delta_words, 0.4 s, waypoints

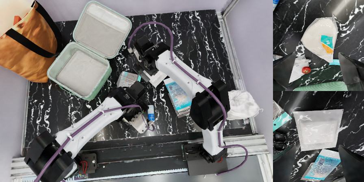R 83 717 264, -1 98 21, 70 -14 70, 86. L -44 713 68, 17 97 -20, -70 -2 -71, 87. Camera 768, 0 97 23, 100 0 0

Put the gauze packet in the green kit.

R right 2 down 16 away 2 cw 1 open 1 L right 0 open 1
